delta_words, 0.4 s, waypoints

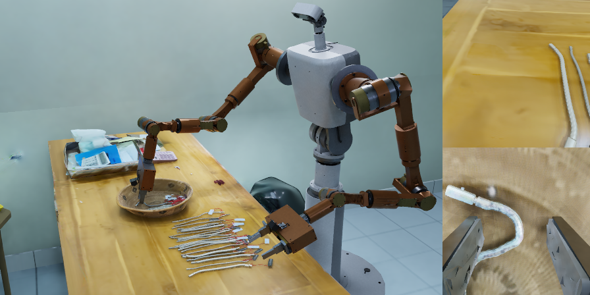R -311 844 1742, -21 98 -5, -26 -1 97, 32. L 111 771 1267, -86 38 -33, -37 -3 93, 84. Camera 874, 0 34 94, 100 0 0

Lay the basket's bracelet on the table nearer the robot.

R left 1 down 12 near 1 tipnear 1 close 32 L right 0 tipaway 0
